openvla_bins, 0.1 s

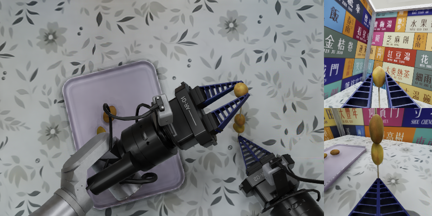R 169 68 1118, -52 -75 40, 85 -51 14, 2. L 137 -31 915, 81 -50 -30, 36 84 -41, 24. Camera 1151, 0 -26 -97

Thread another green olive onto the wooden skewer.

128 128 128 128 128 128 0 128 129 130 128 128 128 47
